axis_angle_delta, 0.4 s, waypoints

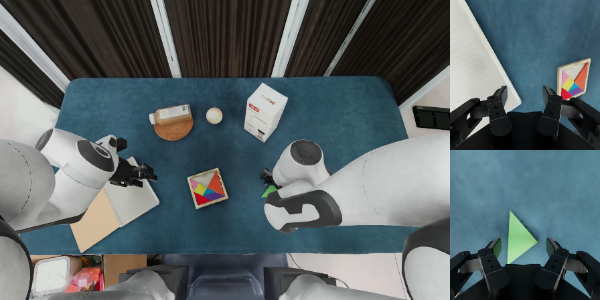R 335 -169 29, -1 0 -100, -55 -84 0, 68. L 342 276 75, -1 -44 -90, 21 -88 43, 54. Camera 123 11 856, 40 0 -92, 2 -100 0

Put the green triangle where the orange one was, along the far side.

right position: 0.0 0.3 -0.6; rotation: 0.04 -0.05 -1.00 4.7; gripper: 6.8
left position: 0.0 0.0 0.0; gripper: 5.4
